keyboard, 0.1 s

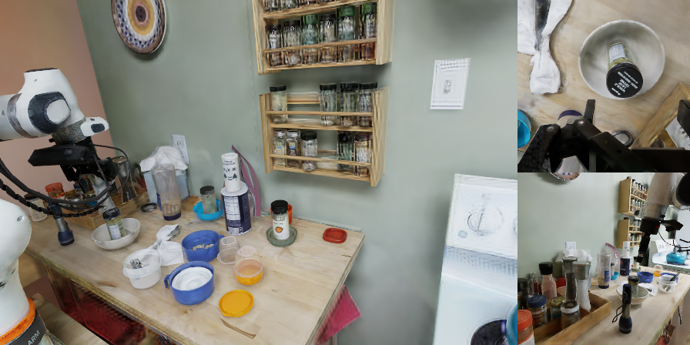R -490 321 819, 3 97 22, -99 0 14, 75. Camera 516, -3 35 94, 100 8 0

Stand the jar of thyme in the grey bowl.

-
